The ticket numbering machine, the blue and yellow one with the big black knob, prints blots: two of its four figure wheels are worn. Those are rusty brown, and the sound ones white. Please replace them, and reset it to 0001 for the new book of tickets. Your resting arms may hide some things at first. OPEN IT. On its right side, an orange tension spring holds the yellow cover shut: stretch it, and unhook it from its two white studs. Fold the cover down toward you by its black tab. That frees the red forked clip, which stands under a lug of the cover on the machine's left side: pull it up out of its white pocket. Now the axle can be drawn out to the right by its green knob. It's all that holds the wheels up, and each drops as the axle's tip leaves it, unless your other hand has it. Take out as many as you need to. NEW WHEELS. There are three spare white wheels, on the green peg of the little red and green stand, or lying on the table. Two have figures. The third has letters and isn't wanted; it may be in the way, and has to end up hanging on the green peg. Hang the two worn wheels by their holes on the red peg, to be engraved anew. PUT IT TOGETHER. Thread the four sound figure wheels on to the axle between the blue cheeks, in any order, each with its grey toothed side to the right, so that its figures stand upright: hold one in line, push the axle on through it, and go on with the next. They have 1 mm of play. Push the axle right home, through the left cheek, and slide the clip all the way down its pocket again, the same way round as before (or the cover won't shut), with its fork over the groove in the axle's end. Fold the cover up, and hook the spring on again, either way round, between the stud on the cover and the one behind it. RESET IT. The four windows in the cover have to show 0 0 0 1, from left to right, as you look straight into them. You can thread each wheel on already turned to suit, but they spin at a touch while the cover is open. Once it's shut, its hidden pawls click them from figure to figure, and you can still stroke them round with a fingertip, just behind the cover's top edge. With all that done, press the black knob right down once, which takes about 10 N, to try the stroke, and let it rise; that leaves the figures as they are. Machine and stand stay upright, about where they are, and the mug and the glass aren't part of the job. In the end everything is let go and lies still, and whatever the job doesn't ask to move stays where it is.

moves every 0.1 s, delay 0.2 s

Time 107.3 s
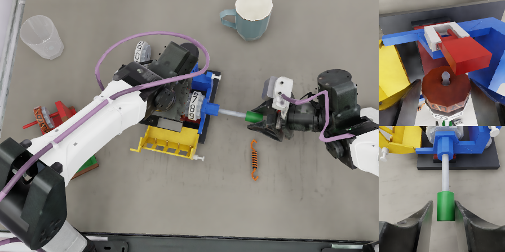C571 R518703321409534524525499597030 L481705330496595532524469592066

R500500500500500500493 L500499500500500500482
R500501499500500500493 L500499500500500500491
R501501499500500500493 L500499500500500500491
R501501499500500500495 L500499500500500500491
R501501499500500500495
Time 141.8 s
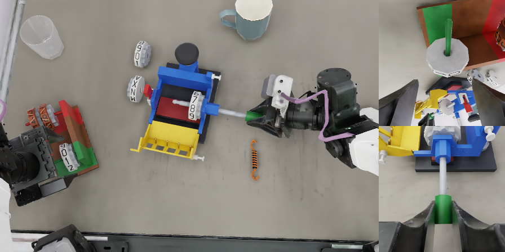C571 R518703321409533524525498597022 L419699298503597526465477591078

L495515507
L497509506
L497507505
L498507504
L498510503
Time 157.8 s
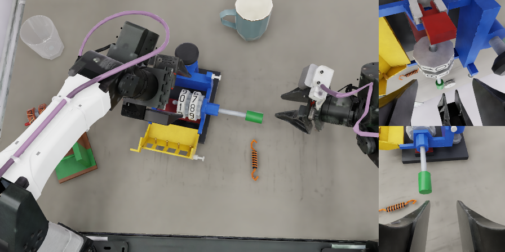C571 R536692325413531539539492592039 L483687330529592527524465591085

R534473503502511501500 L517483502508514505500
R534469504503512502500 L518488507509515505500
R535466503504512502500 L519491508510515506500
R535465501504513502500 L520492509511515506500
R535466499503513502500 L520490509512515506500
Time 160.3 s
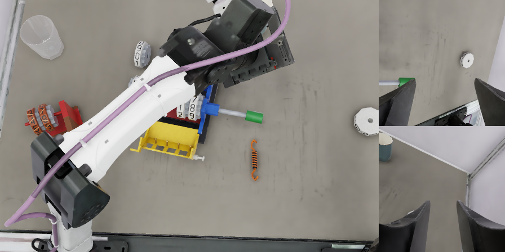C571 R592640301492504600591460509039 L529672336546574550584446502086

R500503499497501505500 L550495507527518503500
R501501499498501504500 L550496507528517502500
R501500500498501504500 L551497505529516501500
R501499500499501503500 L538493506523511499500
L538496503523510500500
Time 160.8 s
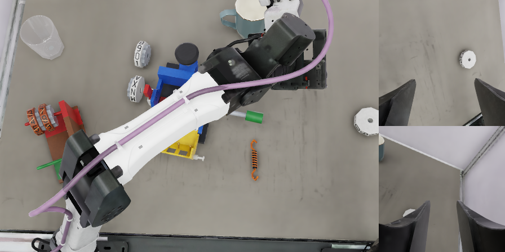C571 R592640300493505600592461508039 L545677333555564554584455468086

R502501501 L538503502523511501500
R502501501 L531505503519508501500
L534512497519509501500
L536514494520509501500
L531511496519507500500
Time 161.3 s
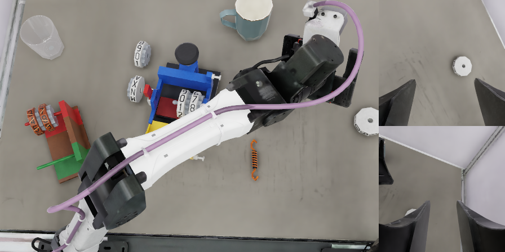C571 R592640300494506600593464507039 L558678331562554557578466448086

L535514493520508500500
L536516490521509501500
L532511493520507500500
L533514490521507500500
L533515487521507500500
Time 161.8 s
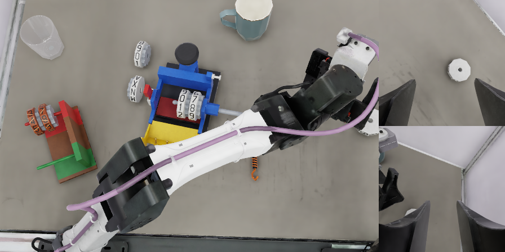C571 R593640300495506600593464507039 L569686326568545558571480432086

L530513488520506499500
L527518489518505498500
L521519492515504498500
L517518496513502497500
L512511499510501497500
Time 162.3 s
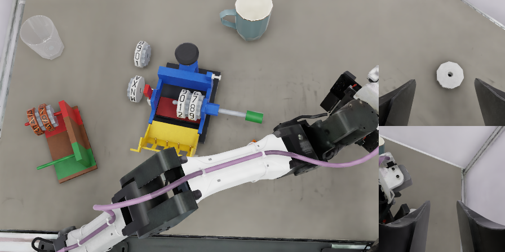C571 R593640300495506600593464507039 L579694319573536558563496423086

L507509500508500496500
L505507500506499496500
L503508500504499496500
L503510500503499496500
L502512499502499497500
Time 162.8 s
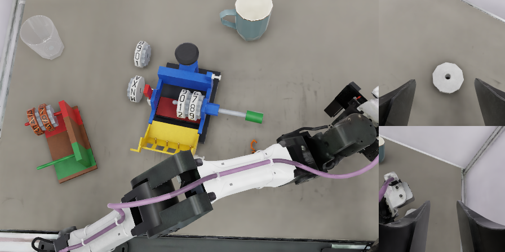C571 R593640300495506600593464507039 L582699319574532559562501421086

L502512499502499497500
L502511499502499497500
L502511498502499497500
L502508498502499497500
L502505499502499497500
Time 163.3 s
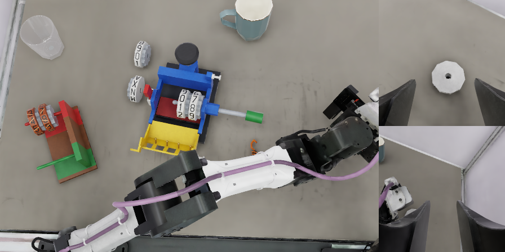C571 R593640300495506600593464507039 L582703319575532559562501421086

L502503498502499497500
L502502498502499497500
L501502498502499497500
L501503498502499498500
L501503498
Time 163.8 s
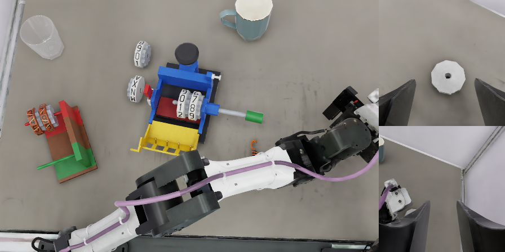C571 R593640300495506600593464507039 L582704320575530559562501421086

L502500499
hold
L500498501
hold
hold
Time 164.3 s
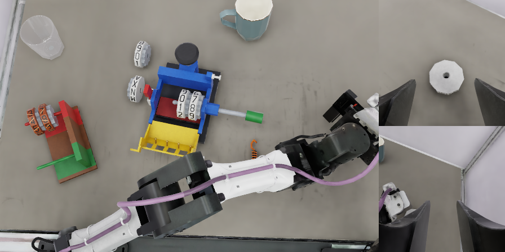C571 R593640300495506600593464507039 L582704319575528560562502422086

hold
L508507506499497500500
L515512511499495500500
L518514512499494500500
L514515509499495500500
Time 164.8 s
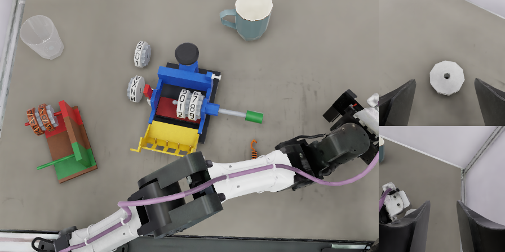C571 R593640300495506600593464507039 L584706320574528561563502423086

L509510506499496500500
L507500503499497498500
L507497502499498498500
L505498500
L506499500499500497500
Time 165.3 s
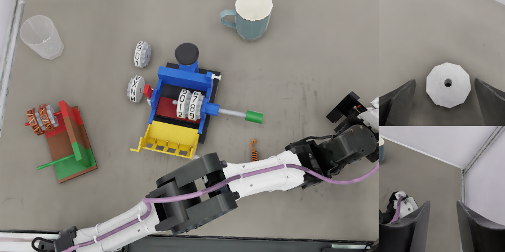C571 R593640300495506600593464507039 L586714323570529565567504425086

L505501499499500497500
L506501499499500497500
L506500499499500496500
L506499500499500496500
L506496500499500496500
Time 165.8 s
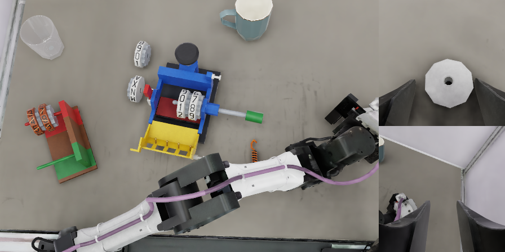C571 R593640300495506600593464507039 L586718323570530565567505426086

L505495499499500496500
L505495499499500497500
L505495499499500497500
L505495499499500497500
L505494499499500497500
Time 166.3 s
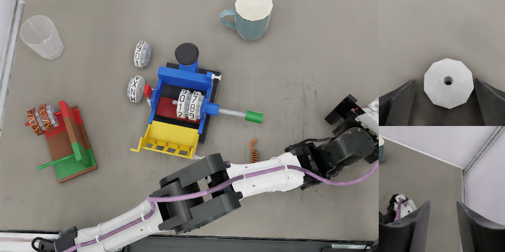C571 R593640300495506600593464507039 L587718323570529565567504426086

L504494499
L504494499
L504494500
L503495500
L502497500
hold
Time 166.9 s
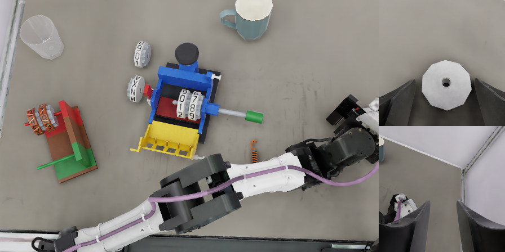C571 R593640300495506600593464507039 L588717323571528565567502426086

hold
hold
L499501500499500501460
L499501500499500501460
L499501500499500501460
L499501500500500501460
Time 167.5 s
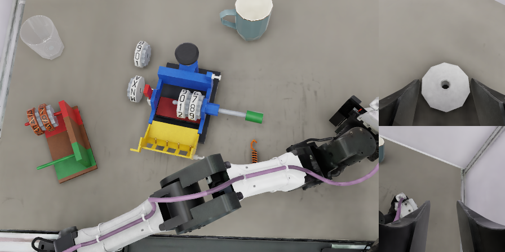C571 R593640300495506600593464507039 L588716323571528565567501426062

L499501500500500501460
L499501500500500500460
L499488499
L498475498
L494461498
L491447497
L488433497
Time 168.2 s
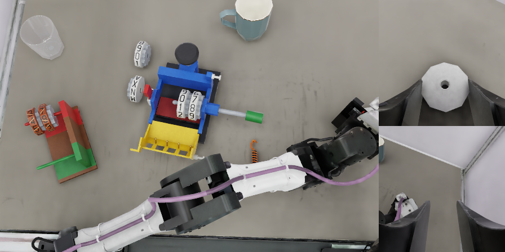C571 R593640300495506600593464507039 L588716323570529565567502426062

L491435498501500497490
L484439507497498495490
L477451515492495496490
L468459523487493497490
L461460530485491497490
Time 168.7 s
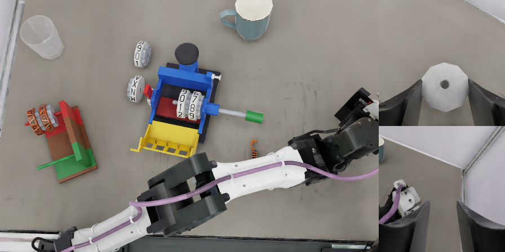C571 R593640300495506600593464507039 L585701321571531564567500426062

L457456536485490495490
L457451536486489493490
L470454524490492493490
L471453518490493492490
L469453518489492492490
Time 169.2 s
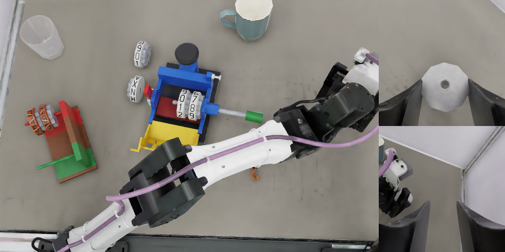C571 R593640300495506600593464507039 L572697333562545564576488436062

L464452518488492492490
L459447521487490491490
L454444526487487490490
L456447524488488490490
L456451518487488490490
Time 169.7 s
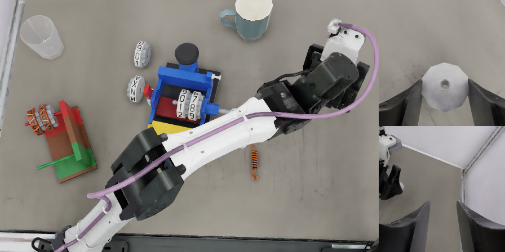C571 R593640300495506600593464507039 L561691339557554562581475447062

L456455513486488491490
L459459510487489492490
L456459509487488491490
L453459508486486491490
L458462506489488492490
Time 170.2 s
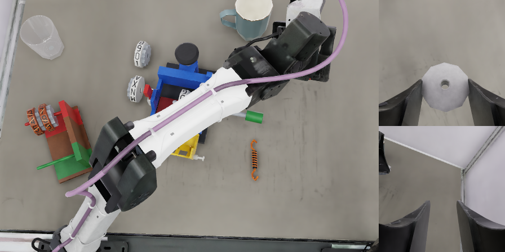C571 R593640300495506600593464507039 L547683346551563559586463465062

L456463505488487491490
L455465503487486491490
L461467501489488492490
R495509510497493501495 L456469501488486492490
R491517521495486503495 L454469500488485491490
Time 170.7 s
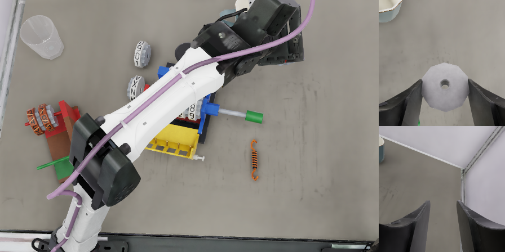C571 R593640300495506600593464507039 L533679349545571555588454488062

R492517521495486503493 L463471498491488492490
R493525526493485503493 L459472496490486491490
R490529528493484503493 L456479493487485492490
R488525522495485501493 L462486492488488494490
R484529523494484502493 L460490491487487494490
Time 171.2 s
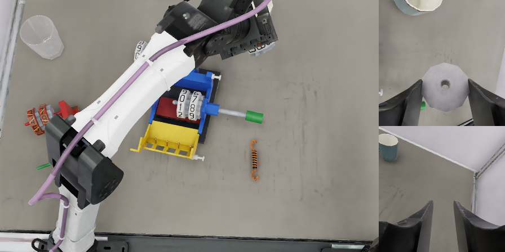C571 R589645307479511597592468524028 L520673350541575552585447509062

R481530522494483501493 L458493490487486494490
R481526519496484501493 L464493488488488494490
R476530519495483501493 L462491488488486494490
R475532518495483501493 L463489487488486493490
R475528515496484500493 L466492486489487494490
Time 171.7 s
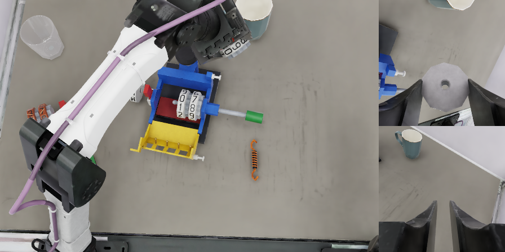C571 R583654316459518590586475544016 L508672350537581546579446530062

R471530513496482500494 L464494485488486494490
R470532512495482501495 L464495484488485494490
R470532509495483501495 L467497484488486494490
R466531506495482501495 L467497483488486494490
R465532504496482501500 L468497483488486493490
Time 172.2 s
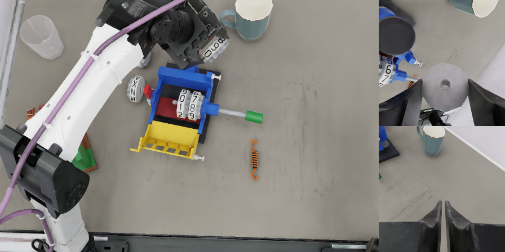C571 R573665323442524578576481563002 L497673347535585540569448551062

R465532503496482501500 L469498482488486494490
R463534500495482501500 L469499481488485494490
R463534497495482501500 L470499480488485494490
R462533495496482501506 L471501479488486494490
R462534491496481501500 L471501478488485493490
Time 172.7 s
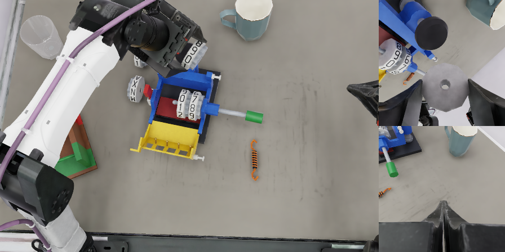C571 R560676325427528563562487578000 L487674344533588534556453568062

R462535489496481501500 L472502479488485493490
R461534487496481501500 L473502478488485493490
R461534483495481501500 L475502478488485494490
R462534480495482501500 L476503477488485494490
R465531479496483502500 L477504477488486494490
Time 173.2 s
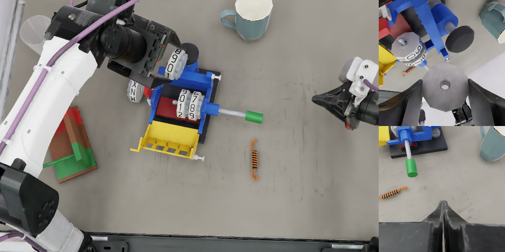C571 R546688324416532544544493590000 L478675339533590528539460583062

R474524482497486502500 L482503480490489495490
R477519486498489502500 L486509484493492496490
R479515490499491502500 L491515486494495497490
R478514490498492502500 L492520487496496497490
R481515490497494502500 L493516492498497497490
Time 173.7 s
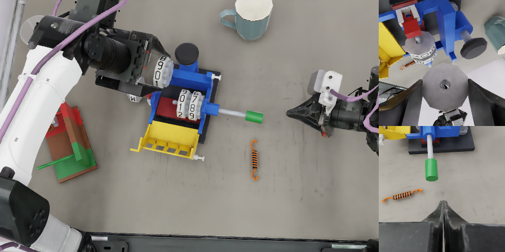C571 R536696321411534530531495595000 L472679335533592522527468591062

R485513492497496502500 L494507495500497497490
R488512493496498501500 L495499498502498498490
R489511495496499501500 L496496497502499498490
R490511495496500501500 L496496496
R491512496496500500500 L495497495
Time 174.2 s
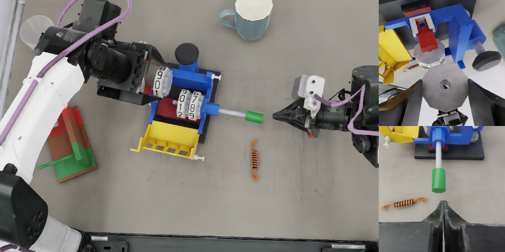C571 R530698320409533525525494597000 L472683334534592521525470592062

R491512495495500500500 L495497494
R494511495495500500500 L496497495
R497509495496501500500 L497498496
R499508495496501500500
R499508494496500500500 L500503499
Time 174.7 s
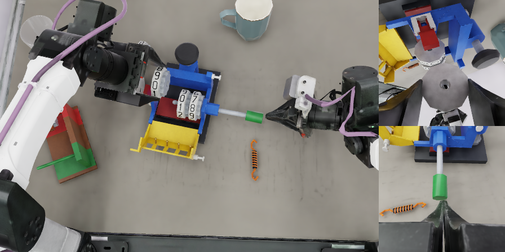C571 R527699321409532525525494597000 L471682333535591522524468592062

R499508493495500500500 L500503499
R499509492495500500500
R499508493496500500500
R500507494497500500500
R500503498
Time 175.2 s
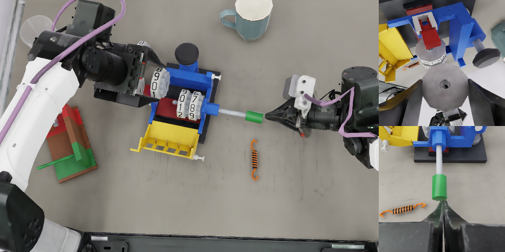C571 R527700320409533525526497597000 L470682333535591522524469592062

hold
hold
hold
L499516501
L498530501500500499490
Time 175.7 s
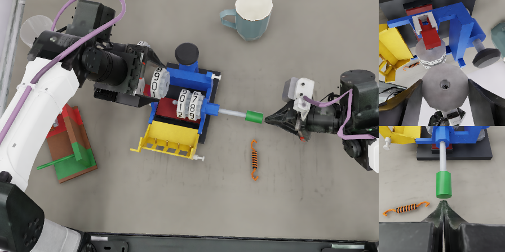C571 R527701319409533525526498597000 L470682333535591522524469592062

L498529501
L498527504
L500521509503500498490
L501524508503500499490
L500521506
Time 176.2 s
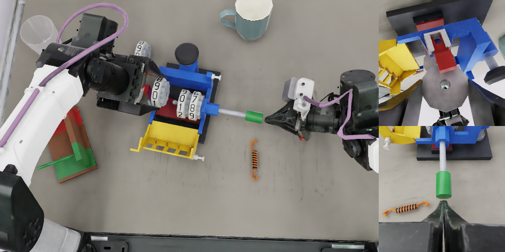C571 R527701319409533525526498597000 L469693332535591521523470593062

L501519506
L501518506
L501519505
L500517504
L501515503
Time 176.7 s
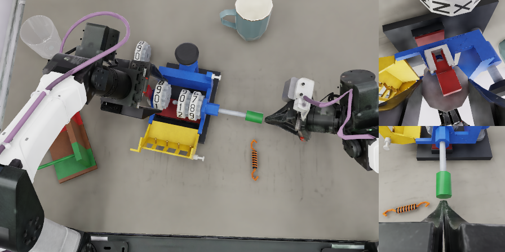C571 R527701319409533525526498597000 L469698332536591522522468592062

L501514503
L501515502
L502516501
L501514501
L502510501
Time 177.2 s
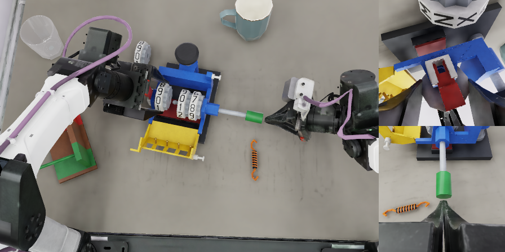C571 R527701319409533525526498597000 L470702333536590523522468592062

L501508501
L501507500
L501507500
L501507499
L501506500
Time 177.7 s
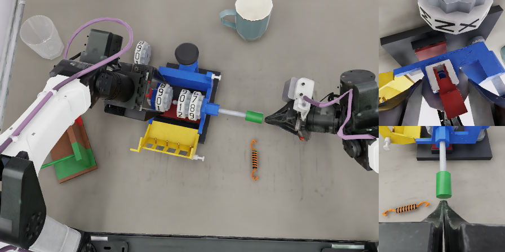C571 R527701319409533525526498597000 L470703333536590523522467592062

L500504500
hold
hold
hold
R497500501
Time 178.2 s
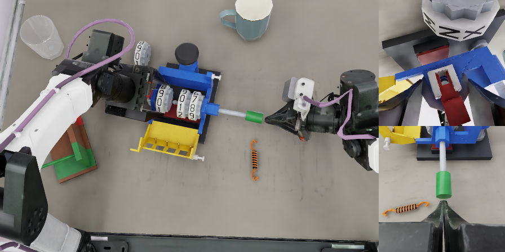C571 R527701319409533525526498597000 L470705333536591522523469592062

R494500501
R492500502
R491499502
R494498503
R496497504
R498497504
R498497504
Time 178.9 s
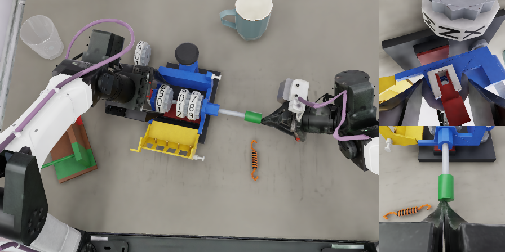C571 R524702319409533524525498597000 L470705333536591522523469592062

R498497503 L504500499
R498497503 L507499499
R498497503 L510499498
R499497503 L510499498
R499498502 L511499498
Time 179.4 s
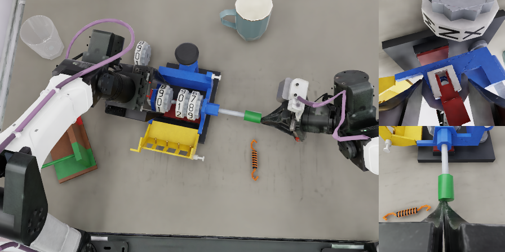C571 R524702319409534524525498597000 L470705333535591522522469592062

R499498502 L511499498
R499498502 L512498498
R500498502 L513498498
R500498502 L509498499
L506498500
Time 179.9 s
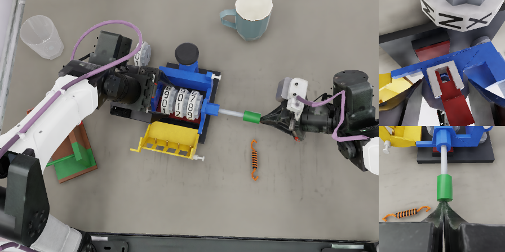C571 R524702320409533525526498597000 L473705332535591522523469592062

L505498500
L505498500
L505498500
L504498500
L503498500
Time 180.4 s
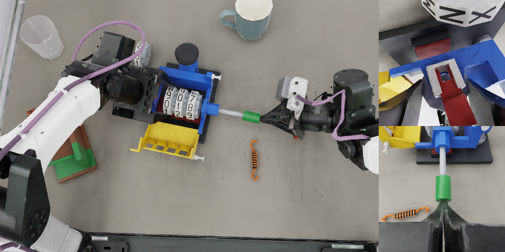C571 R524701320409533525526498597000 L474705332534591522522470593062

L502498500
L502498500
L502498500
L501499500
L501499500
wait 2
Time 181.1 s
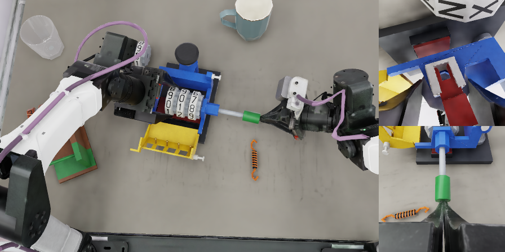C571 R524701320409533525526498597000 L475705332535591522522469592062

R502501498 L500499500500500499517
R504501498 L500499500500500499517
R504501498 L499486496500500499517
R503501497 L497475491
R503500498 L496461487
R503500498 L495450487
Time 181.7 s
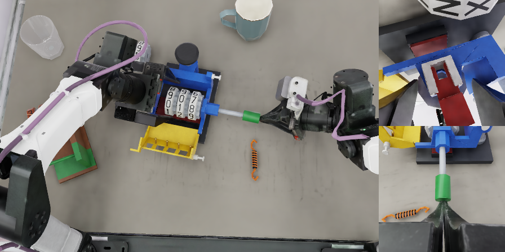C571 R524701320409533525526498597000 L475703332536590523522468592078

R503500498 L496459491
R503500498 L494461493
R502500498 L490463493496500502500
R501499498 L489460496495500502500
R500499498 L475467502497499505500
